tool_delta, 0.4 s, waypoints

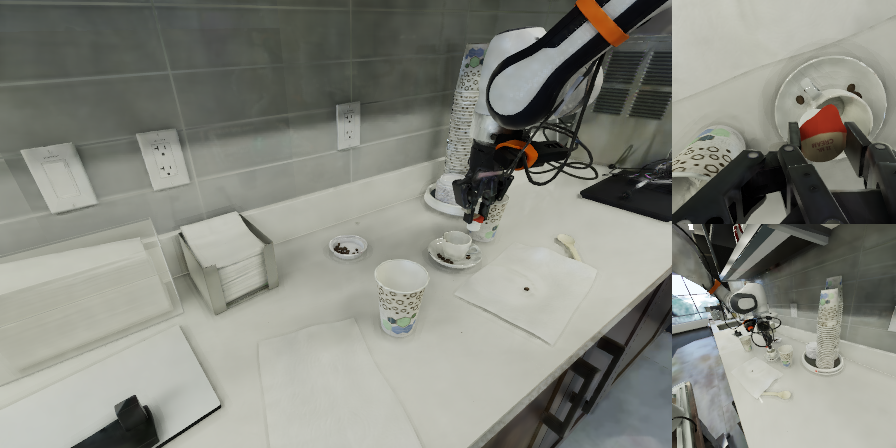R 291 334 625, -2 100 2, -94 -1 -35, 36. Camera 447, -2 48 88, 100 3 0

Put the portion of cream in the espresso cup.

R488520506500504503499
